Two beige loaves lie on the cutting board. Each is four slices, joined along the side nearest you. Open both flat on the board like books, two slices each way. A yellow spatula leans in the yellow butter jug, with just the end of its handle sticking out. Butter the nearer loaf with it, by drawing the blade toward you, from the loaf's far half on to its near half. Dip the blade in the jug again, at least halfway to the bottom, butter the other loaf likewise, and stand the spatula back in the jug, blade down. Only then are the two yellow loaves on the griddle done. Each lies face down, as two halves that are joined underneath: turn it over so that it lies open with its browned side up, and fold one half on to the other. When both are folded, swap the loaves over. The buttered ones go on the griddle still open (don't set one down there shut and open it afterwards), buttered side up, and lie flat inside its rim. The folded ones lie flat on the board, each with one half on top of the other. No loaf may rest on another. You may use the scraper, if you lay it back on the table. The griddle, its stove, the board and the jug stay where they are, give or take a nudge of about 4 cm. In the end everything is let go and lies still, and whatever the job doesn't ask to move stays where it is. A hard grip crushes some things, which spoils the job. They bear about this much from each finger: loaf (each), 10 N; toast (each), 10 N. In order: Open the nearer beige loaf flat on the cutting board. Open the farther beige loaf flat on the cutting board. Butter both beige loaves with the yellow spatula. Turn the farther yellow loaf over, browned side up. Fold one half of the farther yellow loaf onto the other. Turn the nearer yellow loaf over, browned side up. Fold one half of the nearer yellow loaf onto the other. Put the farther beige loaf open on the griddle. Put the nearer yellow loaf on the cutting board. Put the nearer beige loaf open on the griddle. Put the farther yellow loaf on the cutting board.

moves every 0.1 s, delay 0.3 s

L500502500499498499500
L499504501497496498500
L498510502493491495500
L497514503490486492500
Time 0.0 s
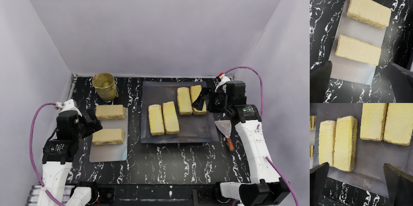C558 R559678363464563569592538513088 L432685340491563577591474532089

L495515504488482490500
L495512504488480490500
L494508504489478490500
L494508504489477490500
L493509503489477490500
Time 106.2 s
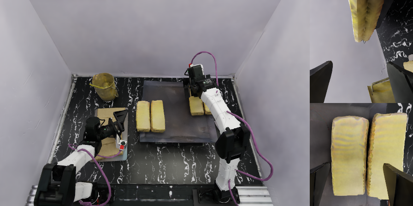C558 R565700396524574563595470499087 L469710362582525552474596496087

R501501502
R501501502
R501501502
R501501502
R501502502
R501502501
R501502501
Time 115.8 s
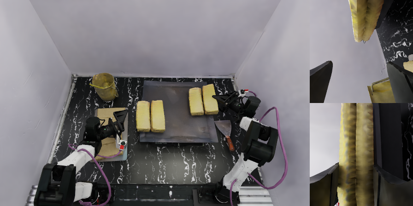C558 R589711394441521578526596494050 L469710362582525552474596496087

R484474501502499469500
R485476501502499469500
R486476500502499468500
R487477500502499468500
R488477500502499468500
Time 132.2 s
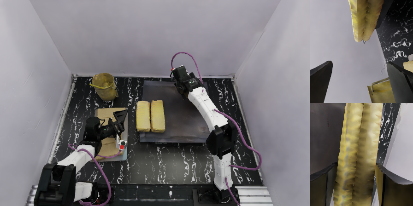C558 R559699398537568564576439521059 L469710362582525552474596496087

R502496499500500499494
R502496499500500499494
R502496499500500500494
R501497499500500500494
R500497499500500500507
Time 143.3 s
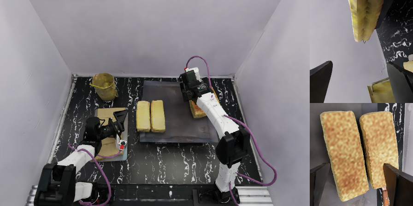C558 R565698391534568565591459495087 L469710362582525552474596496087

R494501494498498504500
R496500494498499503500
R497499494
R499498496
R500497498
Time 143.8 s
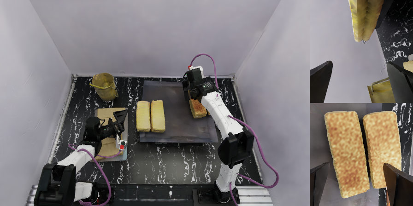C558 R564698391527572565594467497087 L469710362582525552474596496087

R500498499
hold
hold
hold
hold
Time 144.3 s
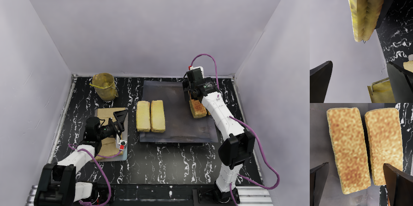C558 R564697390525572564595469498087 L469710362582525552474596496087

R500501501500499501500
R500501501500499502500
R500501502500498507500
R500500502499497512500
R505498503499497518500
R512496504499498523500
R517494504500499526500
R516493504500499528500
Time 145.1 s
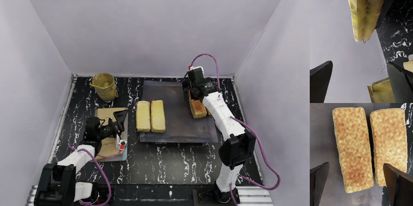C558 R563697390519574564597474500087 L469710362582525552474596496087

R514494505500498529500
R512495505500497530500
R512494507501497530500
R513492508503497530500
R515491509505497530500
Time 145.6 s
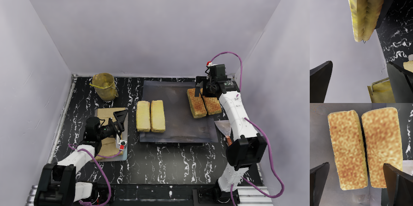C558 R574694391497577563600507497087 L469710362582525552474596496087

R516491510507497529500
R519496507509498529500
R521498505510498528500
R523498503511499528500
R524494505513500527500
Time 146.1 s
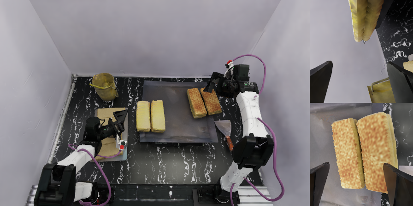C558 R583691393476571566593536495087 L469710362582525552474596496087

R522496505515500527500
R520500505515500527500
R514510504514499527500
R510517504513499526500
R503512504511498519500
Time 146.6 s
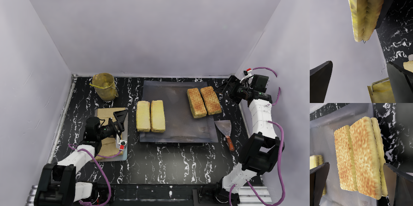C558 R596696392460553575575566493087 L469710362582525552474596496087

R501513503509498516500
R502514503507498513500
R504522501504498513500
R506527499501499512500
R505522499501498509500
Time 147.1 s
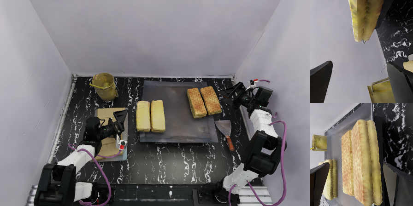C558 R598700392453536580558581497087 L469710362582525552474596496087

R503519498500498507500
R502517497500498505500
R502520496499498505500
R503524495497499505500
R503526495496499505500
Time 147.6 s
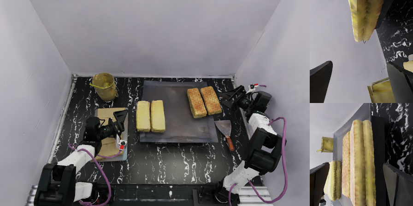C558 R599704392450529582550587499087 L469710362582525552474596496087

R503525495496499504500
R502523495497499504500
R502520495498499503500
R502518496498498503500
R503517497498498503500
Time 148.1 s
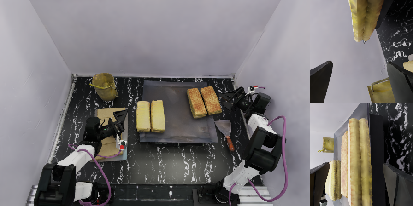C558 R599707391450530582547588497087 L469710362582525552474596496087

R503516497499498502500
R503515497499498502500
R502513497
R500508497
R499503498
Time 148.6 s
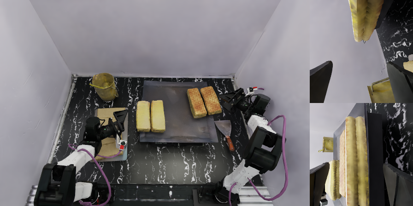C558 R599709391450530581546589496087 L469710362582525552474596496087

hold
hold
hold
hold
R492501502498495504495
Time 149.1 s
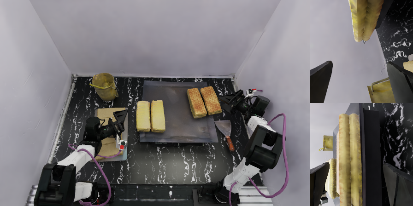C558 R600712390448529580544589496087 L469710362582525552474596496087

R485502504496491507495
R481502506494488509494
R484497506495491507494
R483492505497491507494
R481491504497491507494
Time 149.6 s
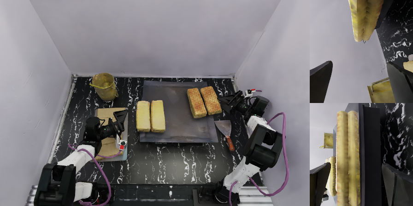C558 R599714390444529578542591496083 L469710362582525552474596496087

R482492505497491507494
R482493506496491507494
R483493504496492507494
R484492504495492507494
R485492504495492507495
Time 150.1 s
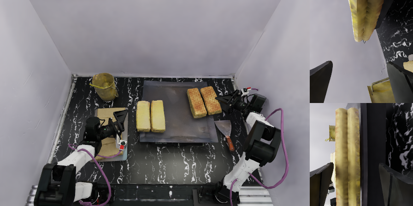C558 R595715392436527572536593497073 L469710362582525552474596496087

R487493503496494506494
R489493502497495504494
R490494501497497503494
R492494501497498503494
R493494502498498502494
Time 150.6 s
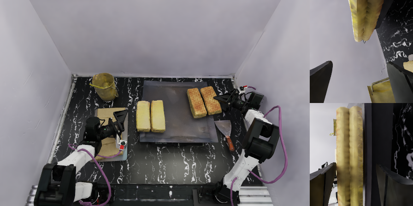C558 R592714393429525566531595498062 L469710362582525552474596496087

R493494502498498502494
R493494502498498502494
R495495502499499501494
R498498501499500501494
R501500500499500501494
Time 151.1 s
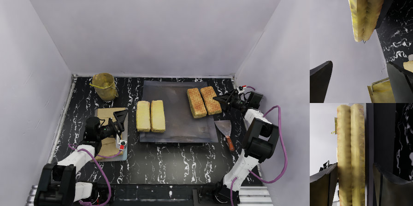C558 R591713393428525565530595497052 L469710362582525552474596496087

R502500500500500500494
R502501500500500500494
R502500500500500500494
R502500500501501499494
R501500500501500499494
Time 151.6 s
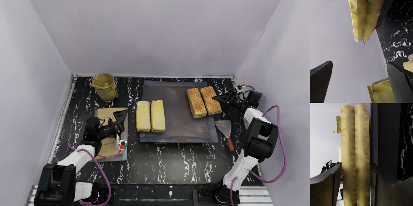C558 R590713393427525564529596496042 L469710362582525552474596496087

R501500500501500499494
R500500500501500499494
R500500500501500499494
R500500500501500499494
R500500500501500499495
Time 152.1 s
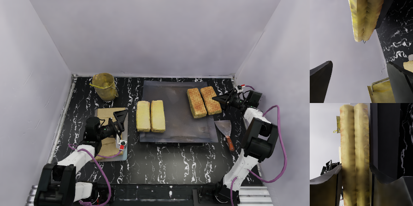C558 R590713393427525564529596495036 L469710362582525552474596496087

R501500500501500499507
hold
hold
hold
hold
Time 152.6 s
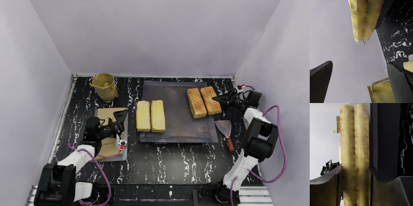C558 R590713393427525564529596496034 L469710362582525552474596496087

R499495499500502498500
R498489498500503496500
R494478494500506490500
R492467490501509484500
R483465486502513480500
R475468482504515479500
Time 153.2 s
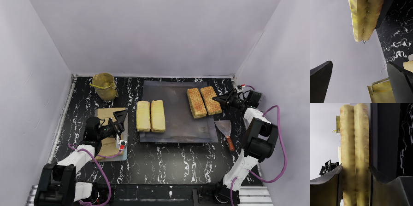C558 R590713393428526564531595496034 L469710362582525552474596496087

R476480482503514478500
R483491485501514477500
R495500491500513475500
R504507492499513474500
R506511492498511472500
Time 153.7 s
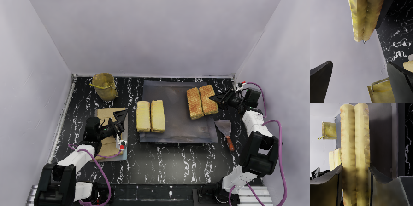C558 R581701387445540574554584495034 L469710362582525552474596496087

R506513491497510471500
R505515489495510470500
R504517488494509469500
R503518488492508469500
R503521488490508468500
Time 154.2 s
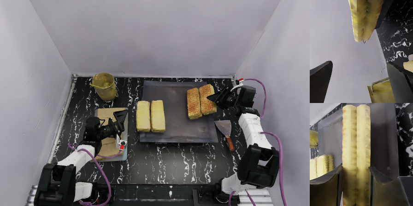C558 R580698386464549580574567492034 L469710362582525552474596496087

R502522489488507468500
R501523488486506468500
R500525487485506468500
R500527487484506468500
R500529487483506468500
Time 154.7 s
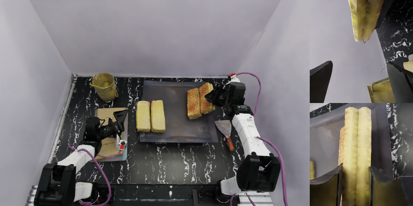C558 R577694387488555583593536489034 L469710362582525552474596496087

R500530487483506468500
R501532487483507467500
R502533487483508467500
R502535487483508467500
R502536487483508467500
